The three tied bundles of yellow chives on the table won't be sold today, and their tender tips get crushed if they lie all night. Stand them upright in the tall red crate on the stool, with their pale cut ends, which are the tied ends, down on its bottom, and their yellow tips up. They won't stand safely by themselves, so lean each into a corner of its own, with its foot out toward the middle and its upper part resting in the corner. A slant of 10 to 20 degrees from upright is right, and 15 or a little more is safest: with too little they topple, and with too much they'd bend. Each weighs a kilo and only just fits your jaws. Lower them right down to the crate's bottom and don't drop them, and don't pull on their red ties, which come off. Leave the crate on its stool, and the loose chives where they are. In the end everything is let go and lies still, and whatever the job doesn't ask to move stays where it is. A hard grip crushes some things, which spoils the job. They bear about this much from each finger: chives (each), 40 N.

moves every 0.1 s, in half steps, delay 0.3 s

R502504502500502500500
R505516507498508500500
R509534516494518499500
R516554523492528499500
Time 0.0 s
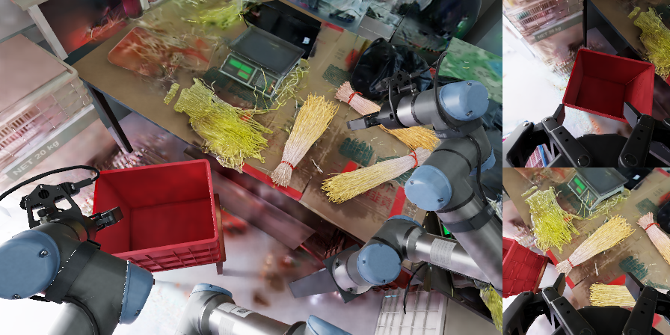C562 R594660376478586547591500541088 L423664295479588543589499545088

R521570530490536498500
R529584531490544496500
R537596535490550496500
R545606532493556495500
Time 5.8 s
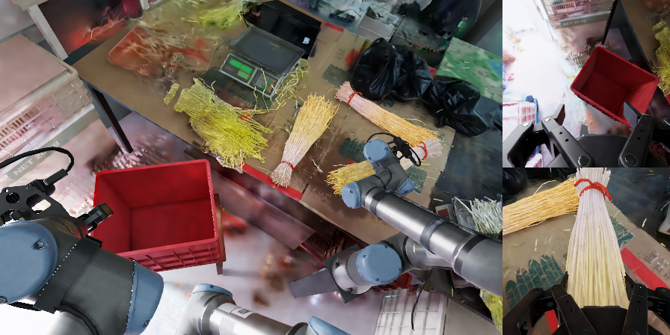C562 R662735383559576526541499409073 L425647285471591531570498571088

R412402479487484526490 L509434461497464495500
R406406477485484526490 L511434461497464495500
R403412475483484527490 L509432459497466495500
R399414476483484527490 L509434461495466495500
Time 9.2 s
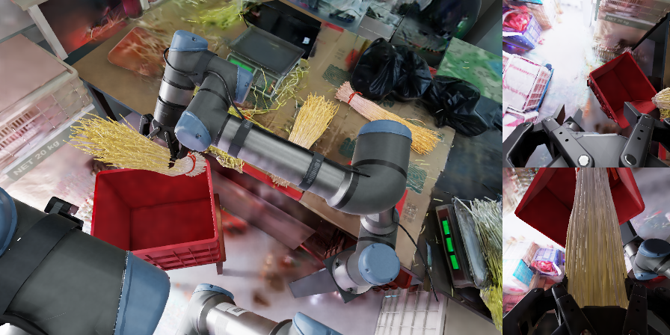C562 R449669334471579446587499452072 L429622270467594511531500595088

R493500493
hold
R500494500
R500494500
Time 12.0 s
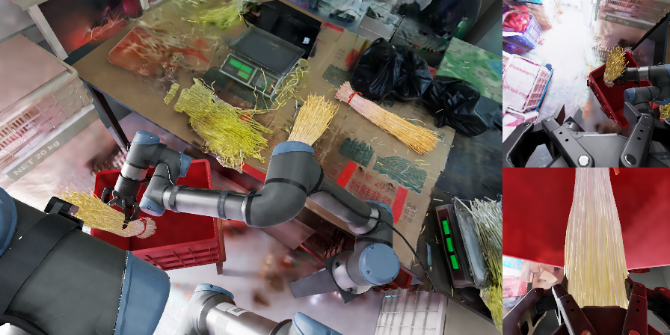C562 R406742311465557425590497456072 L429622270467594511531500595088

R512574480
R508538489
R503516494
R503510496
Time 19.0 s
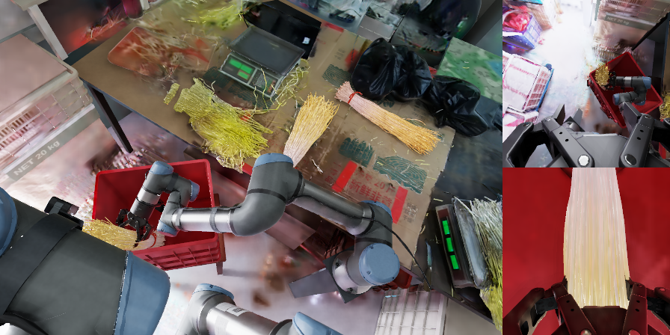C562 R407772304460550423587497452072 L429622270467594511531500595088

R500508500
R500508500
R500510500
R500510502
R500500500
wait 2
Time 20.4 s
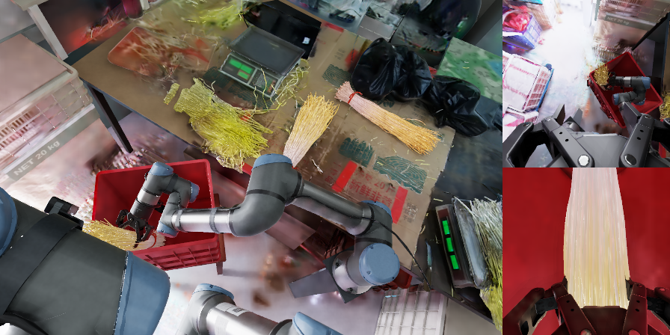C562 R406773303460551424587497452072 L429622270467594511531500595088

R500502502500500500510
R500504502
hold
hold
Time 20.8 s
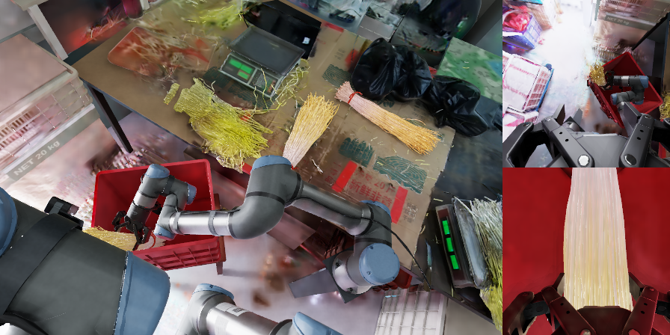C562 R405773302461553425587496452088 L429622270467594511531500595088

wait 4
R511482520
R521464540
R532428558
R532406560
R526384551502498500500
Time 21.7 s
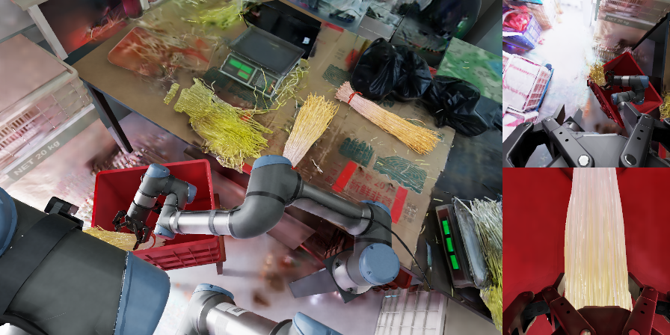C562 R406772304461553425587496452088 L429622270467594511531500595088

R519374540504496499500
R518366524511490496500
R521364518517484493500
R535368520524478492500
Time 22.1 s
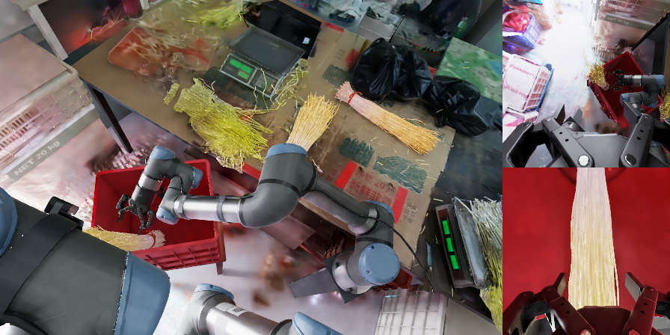C562 R411756313462554425588496452088 L429622270467594511531500595088

R548374527528474491500
R565384536530472491500
R570390541530472491500
R548430527528450527500
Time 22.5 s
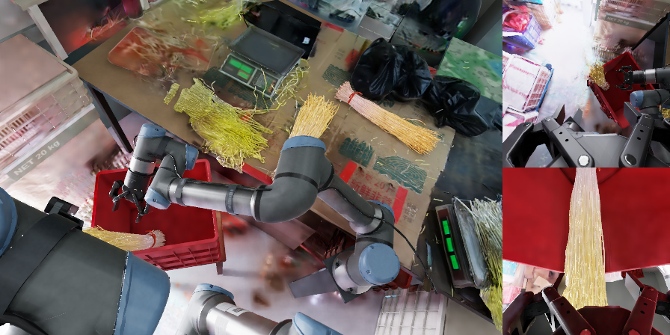C562 R416734318472564428592496461088 L429622270467594511531500595088

R520466512524424561500
R502494500520404585500
R500494500520402583500
R500496500520404583500
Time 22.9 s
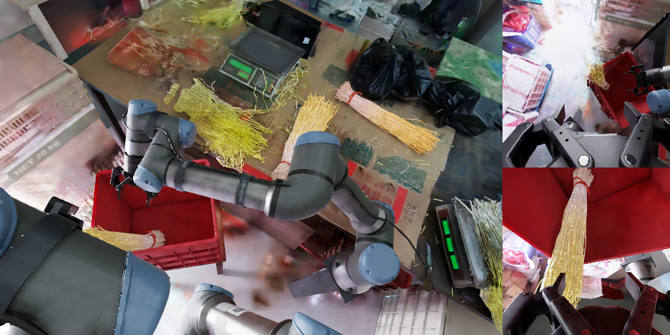C562 R426718323485575436599507485088 L429622270467594511531500595088

R500496500520402583500
R500500498511438551500
R500498498504474521500
hold
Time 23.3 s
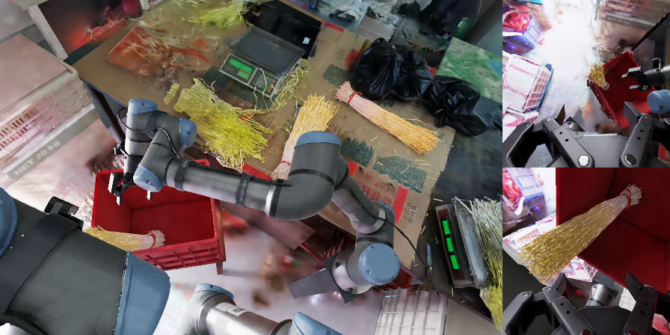C562 R426717324485575436572553545088 L429622270467594511531500595088

hold
hold
hold
hold
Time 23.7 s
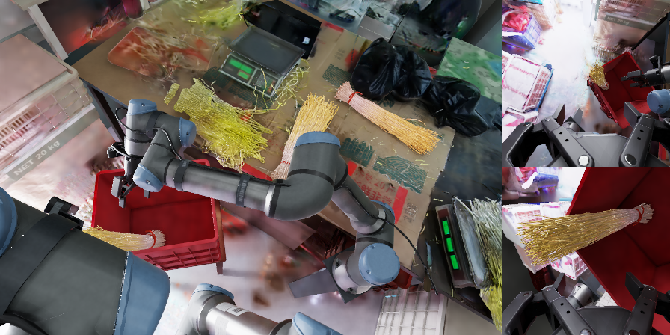C562 R426717324485575436553561559088 L429622270467594511531500595088

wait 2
R502498511502500502500
R509500540501500504500
R521506587502502511500
R539510637503506515500
R558520679507508517500
R582516715510510522500
R607520746512510524500
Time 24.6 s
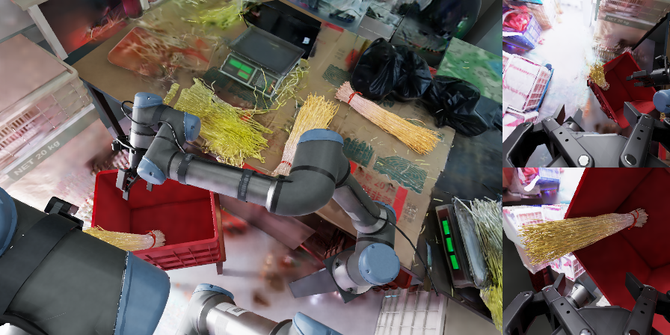C562 R429718333482575436551563559088 L429622270467594511531500595088

R640522768516512527500
R597514675511508518500
R623522680513510519500
R663518707519510522500
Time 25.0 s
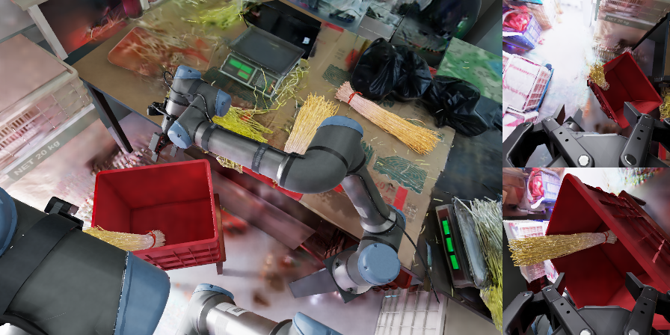C562 R444721372467575443546566560088 L429622270467594511531500595088

R648516686517510519500
R670516678519510518500
R714522690523512518500
R696518668522510516500
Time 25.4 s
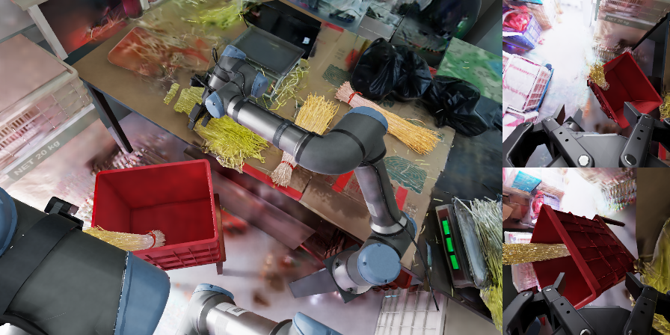C562 R470724409454575452541565564088 L429622270467594511531500595088

R711518651524510514500
R754520650530512515500
R732520634524512512500
R739516607527512511500
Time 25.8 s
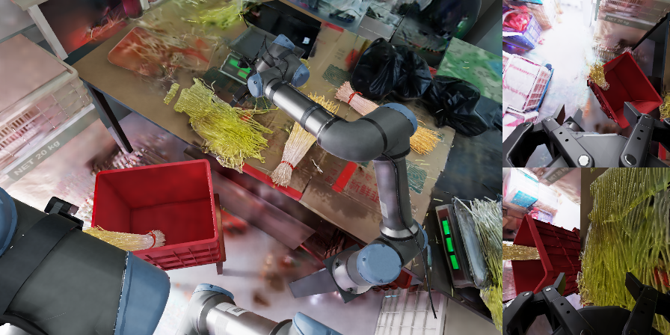C562 R502728439444575465539561569088 L429622270467594511531500595088

R777518597531512508500
R753518587527512507500
R749518560528510503500
R777520541530512501500
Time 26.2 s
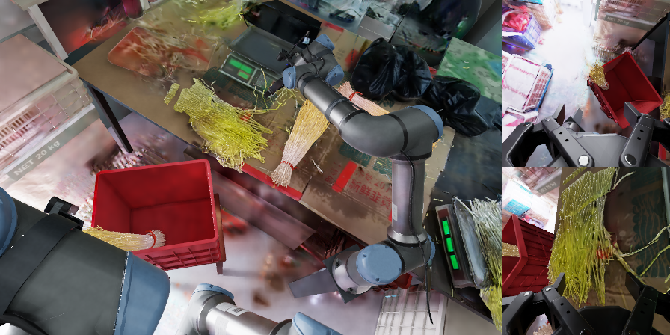C562 R545731461436575482540552576088 L429622270467594511531500595088

R750520534526510501500
R738514511525510498500
R755516492529510497500
R729518489525510496500
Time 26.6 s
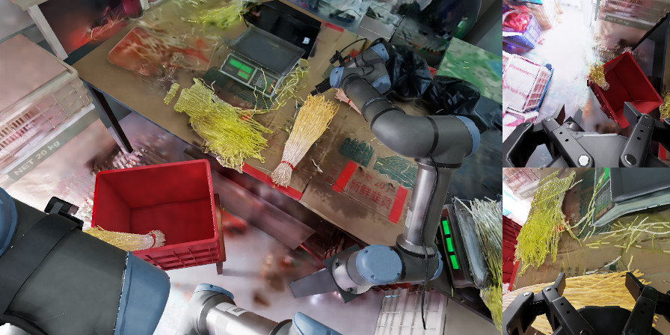C562 R596735473434575501544538581088 L429622270467594511531500595088

R710514474523508496500
R714514458522510492500
R782518434528514489500
R738516426524512488500
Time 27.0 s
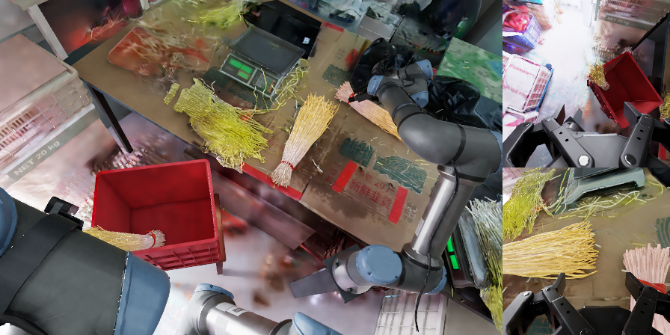C562 R636738473435575516550525583088 L429622270467594511531500595088

R700512427522508490500
R656510434518506491500
R613506449512504492500
R569504467507504495500
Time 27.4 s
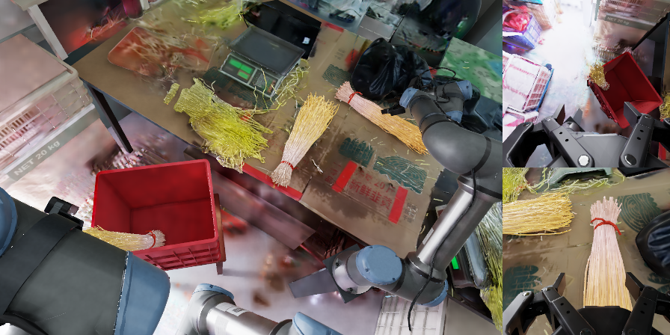C562 R680741462442575532556509582088 L429622270467594511531500595088

R531502485
R509500495
hold
hold
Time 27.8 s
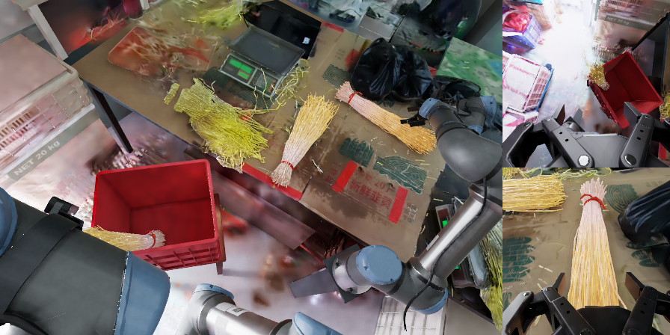C562 R698742453446574539559501581088 L429622270467594511531500595088

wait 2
R493508505
R486514512
R479522515500502500500
R479526515
R480530513
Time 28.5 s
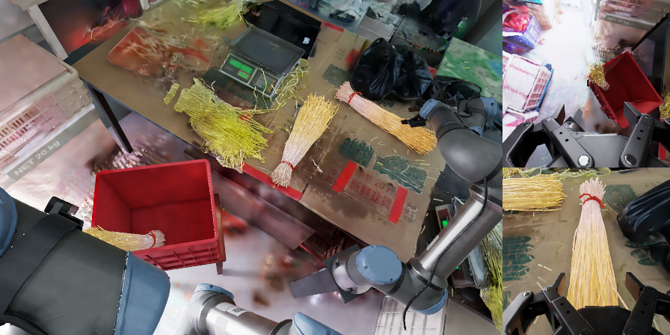C562 R699742453446574540559500581088 L429622270467594511531500595088

R479530515
R480532513
R481532513
R484530511
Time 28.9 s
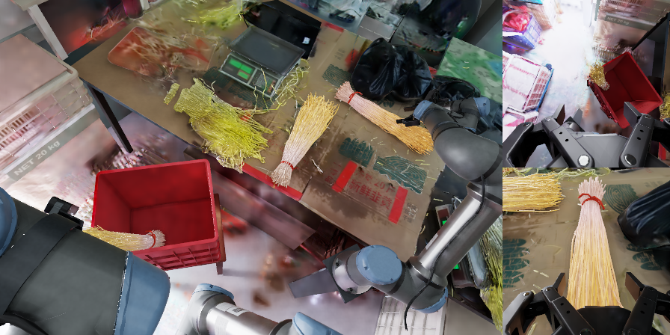C562 R695745456446574540560499580088 L429622270467594511531500595088

R483532513
R481532513
R480532513
R480532511
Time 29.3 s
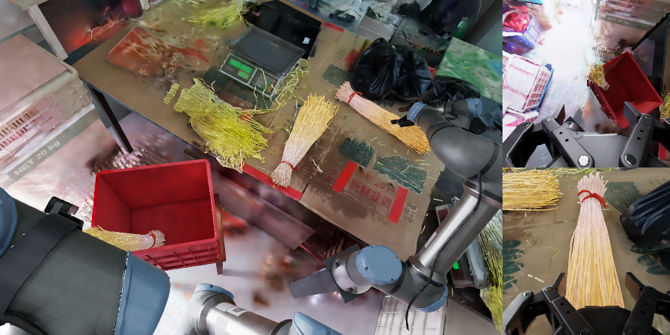C562 R692750458446574540560499580088 L429622270467594511531500595088

R482530511
R484532511
R481530513
R484528511
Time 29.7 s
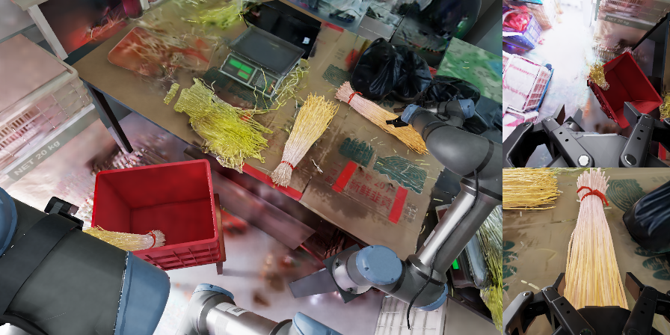C562 R689754461446574540560499580088 L429622270467594511531500595088

R486524510
R491522506
R493516505
R496510501
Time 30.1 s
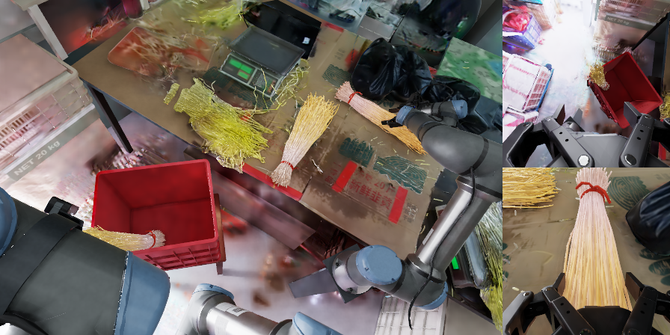C562 R686758463446574540560499580088 L429622270467594511531500595088

R500506500500502500460
R500504498500502500460
R500486498498500500460
R501466496498500500460
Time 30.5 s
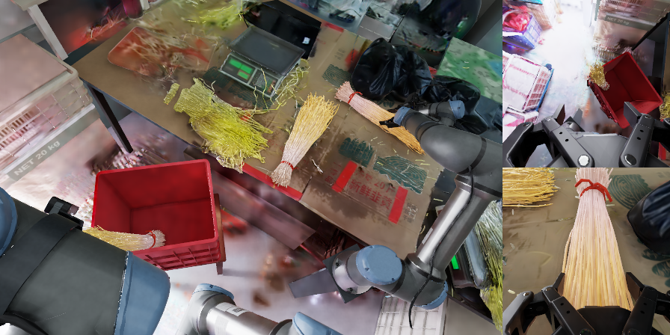C562 R685759464446574540560500580087 L429622270467594511531500595088

R498428498500500500460
R494398499502500500460
R481378493500496498460
R471372491499494496490
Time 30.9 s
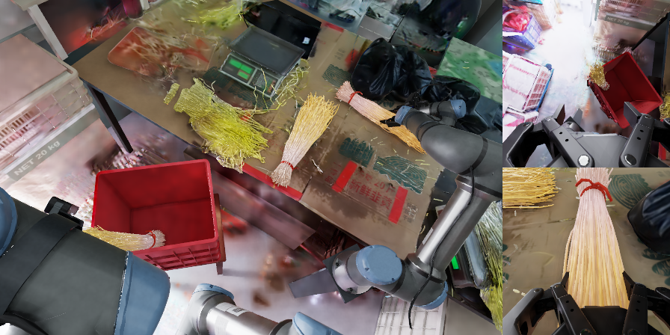C562 R685757463447575540560501580073 L429622270467594511531500595088

R454372482499488494490
R447376477497484491490
R433384468498476487490
R427388467497472485490
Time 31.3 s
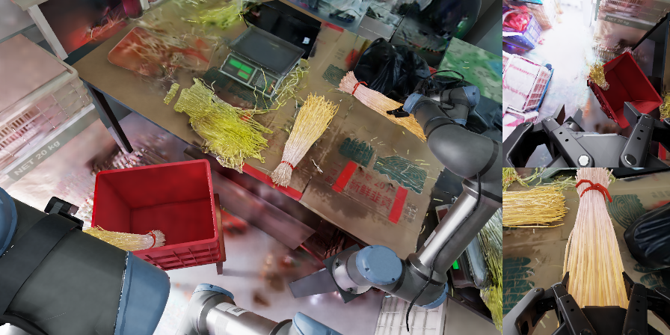C562 R681736461447576538558500581072 L429622270467594511531500595088

R419398461497470483490
R417402461497470483490
R412410456499468482490
R408412457499466482490
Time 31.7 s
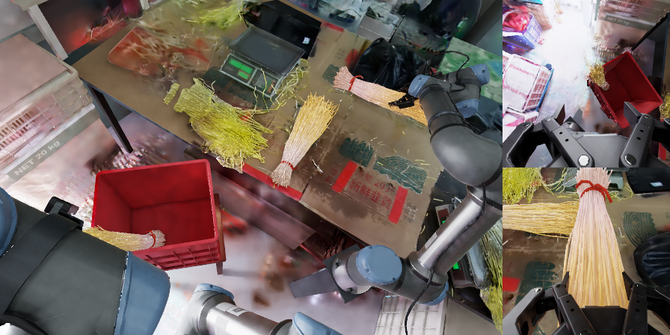C562 R669716455448580528546499589072 L429622270467594511531500595088

R404416455501466482490
R404418455501466482490
R403420452501466480490
R403422452501466480490
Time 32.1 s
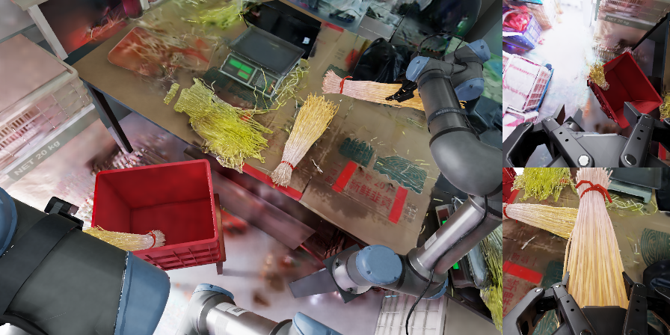C562 R653701447452586516526496596072 L429622270467594511531500595088

R436448471502480486490
R474476487503492494490
hold
hold
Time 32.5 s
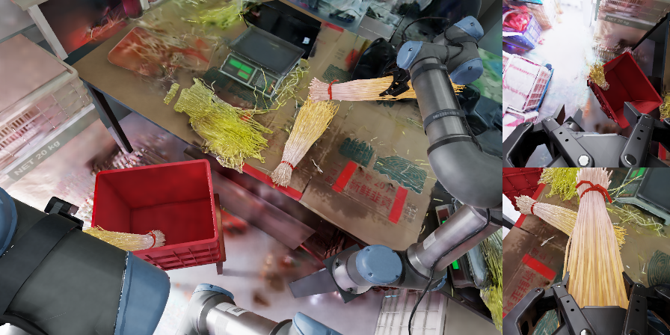C562 R636687438460592508505494600072 L429622270467594511531500595088

R500496502
R500496502
R500496502
hold
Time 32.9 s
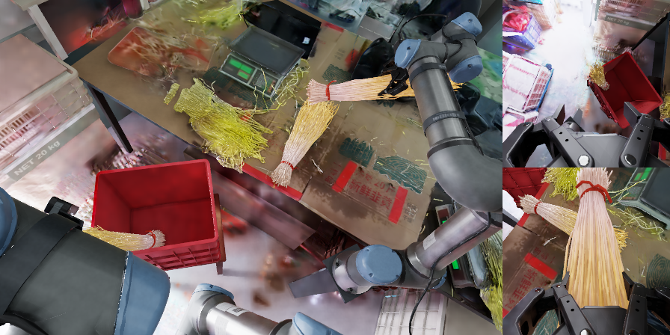C562 R635686437462592508504493600071 L429622270467594511531500595088

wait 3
R492500501
R471502505498494498490
R435502509497488493490
R398506513496482489490
R364510511497480485490
R336510508497476481490
R309508499498470477490
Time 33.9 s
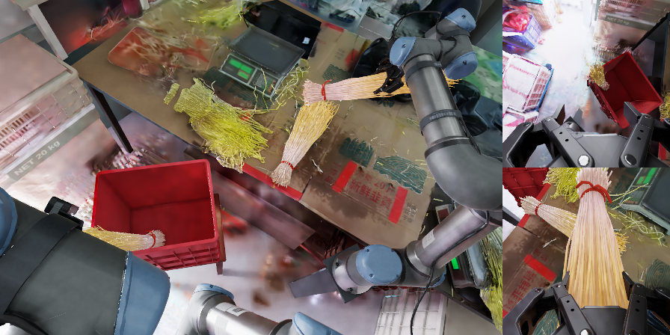C562 R628685438463593506499493600071 L429622270467594511531500595088

R287504487500466476490
R269504472503464474490
R256500455507462473490
R247498435509462473490
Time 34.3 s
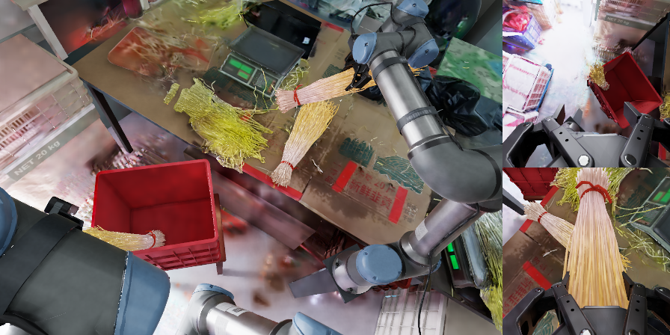C562 R597686439474597500482495598071 L429622270467594511531500595088

R243494414513460474490
R245492392516460476490
R252488373520458477490
R264484355522460479490
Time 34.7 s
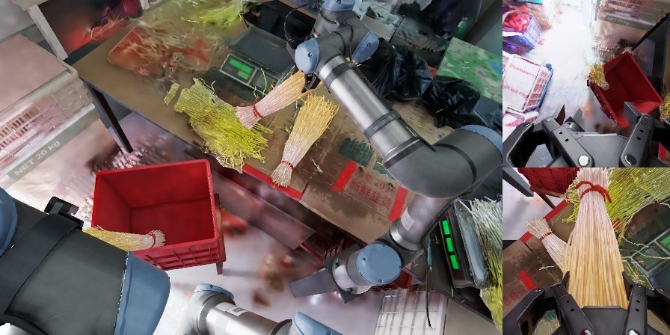C562 R553685430490600501459496591071 L429622270467594511531500595088

R278482343523460484490
R298480334524462488490
R319480330524464490490
R343478330523468494490
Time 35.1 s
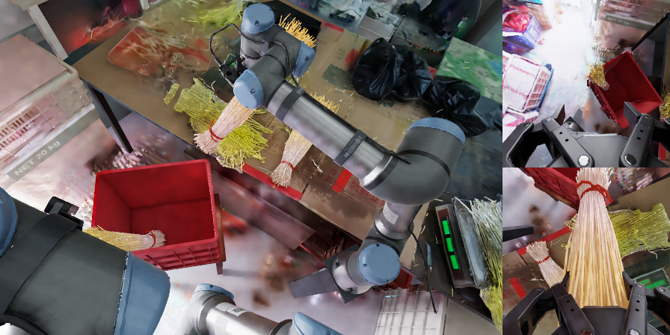C562 R509682407502599512436492577071 L429622270467594511531500595088

R366480340521472496490
R391482355519476497490
R416484380514480498490
R441490408510484500490
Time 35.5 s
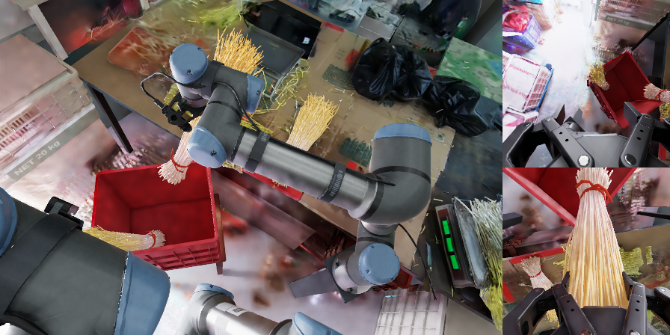C562 R477677376502596527421485559071 L429622270467594511531500595088

R465496445506490499490
R484500477
R497504495
R500506502
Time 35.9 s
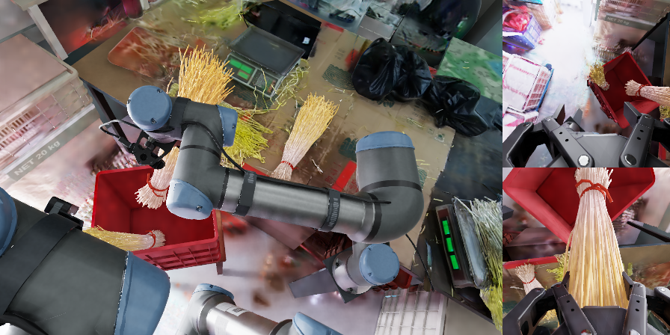C562 R462674356498593535414481548071 L429622270467594511531500595088

R500506502
R500504502
R500504502
R500504500
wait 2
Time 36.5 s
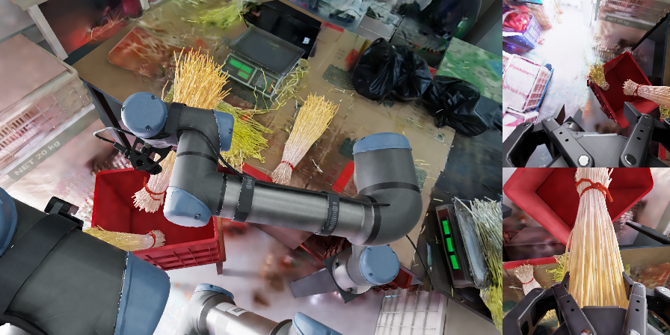C562 R461674354498593536414480546071 L429622270467594511531500595088

hold
R487546504503502496490
R458660517513506484490
R440806528523508472490
R458744521518506477490
R488786520523504474490
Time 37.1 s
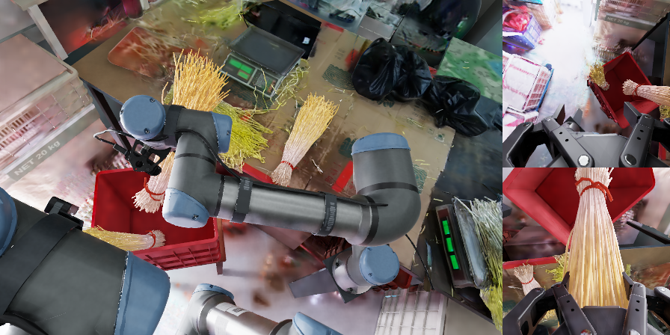C562 R460679355500593538414481547071 L429622270467594511531500595088

R520810524527502472490
R526780517523502474490
R544714514520500481490
R537636511514500488490
